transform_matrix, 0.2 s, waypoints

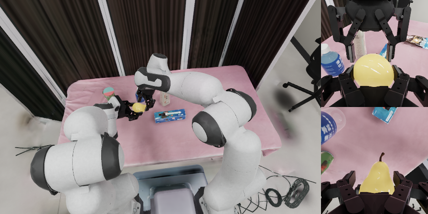R 501 115 217, -22 35 -91, -84 -54 -1, 70. L 474 147 220, 43 -73 -53, -86 -51 1, 66. Camera -140 29 1135, 56 -1 -83, -7 -100 -3
right matrix: 0.493 -0.843 -0.215 0.501 -0.768 -0.538 0.349 0.115 -0.410 -0.007 -0.912 0.217; gripper: 0.070
left matrix: 0.274 -0.861 0.428 0.474 -0.455 -0.508 -0.731 0.147 0.847 0.006 -0.531 0.220; gripper: 0.066

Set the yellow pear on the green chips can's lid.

right matrix: 0.480 -0.849 -0.221 0.518 -0.777 -0.528 0.342 0.060 -0.407 0.008 -0.913 0.259
left matrix: 0.278 -0.855 0.437 0.467 -0.449 -0.518 -0.728 0.168 0.849 0.006 -0.528 0.235; gripper: 0.026
